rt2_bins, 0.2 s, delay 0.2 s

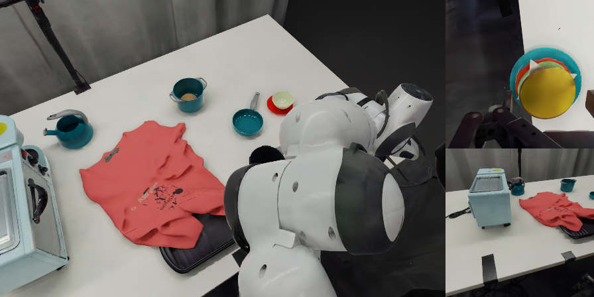R 217 -542 65, -9 14 -99, 95 -27 -13, 82. Camera 209 11 871, 38 -34 -86, -66 -75 0

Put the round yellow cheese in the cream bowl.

0 128 128 128 128 128 128 18
